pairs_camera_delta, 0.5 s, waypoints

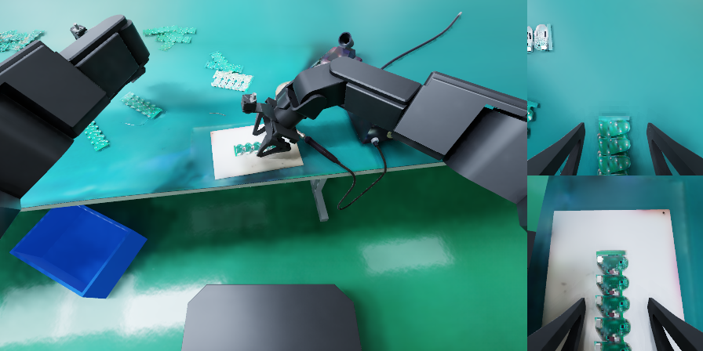R -10 -78 558, -60 49 64, -17 -86 49, 62. L -372 -235 611, -42 19 89, 55 -73 41, 61. Base. Camera 460, 0 -50 -87

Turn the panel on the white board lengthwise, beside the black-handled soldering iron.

R: position x=-1 y=+4 z=-4 rotation rx=+0.5 ry=+0.0 rz=+0.2 grip=-35 | L: rotation rx=+0.2 ry=-0.4 rz=+0.2 grip=+1 | base forward=+0 left=+0 turn_left=-0.1
